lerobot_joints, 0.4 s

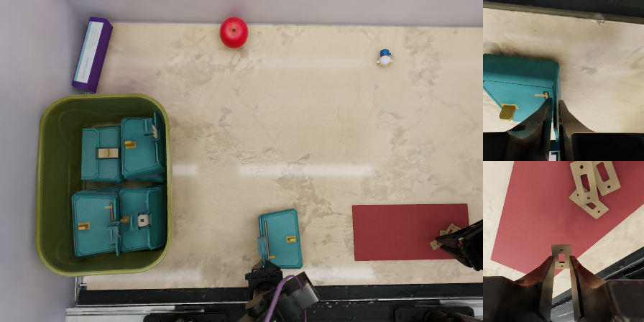R joints -16 73 43 -51 -5 45, 200 -321 73, 16 4 -99, -86 -49 -16, 20. L joints -60 76 43 -49 -1 116, 151 116 64, 7 -8 -99, -7 99 -9, 3. Camera 307 199 870, 12 -4 -99, -1 -100 4
{"right_j1.pos": -16.1, "right_j2.pos": 72.7, "right_j3.pos": 42.7, "right_j4.pos": -50.9, "right_j5.pos": -5.2, "right_j6.pos": 44.6, "right_grip.pos": 23, "left_j1.pos": -59.7, "left_j2.pos": 76.4, "left_j3.pos": 42.7, "left_j4.pos": -49.4, "left_j5.pos": -1.5, "left_j6.pos": 116.0, "left_grip.pos": 3}

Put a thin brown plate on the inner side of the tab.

{"right_j1.pos": -6.6, "right_j2.pos": 62.2, "right_j3.pos": 37.3, "right_j4.pos": -44.7, "right_j5.pos": -11.7, "right_j6.pos": 36.8, "right_grip.pos": 0, "left_j1.pos": -59.7, "left_j2.pos": 76.4, "left_j3.pos": 42.7, "left_j4.pos": -49.4, "left_j5.pos": -1.5, "left_j6.pos": 116.0, "left_grip.pos": 0}
